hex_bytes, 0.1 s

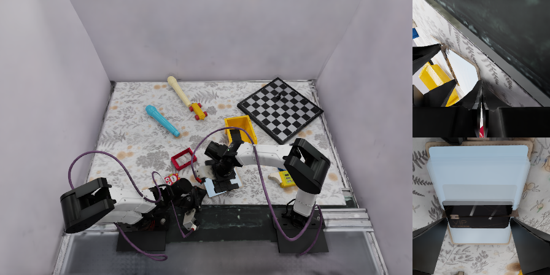R 74 931 364, -24 97 -9, -31 1 95, 91. L -13 942 306, 73 67 12, -66 74 -10, 0. Camera 953, 0 85 53, 100 1 0

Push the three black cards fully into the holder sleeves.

80080080080080080015C800800800800800800FFF
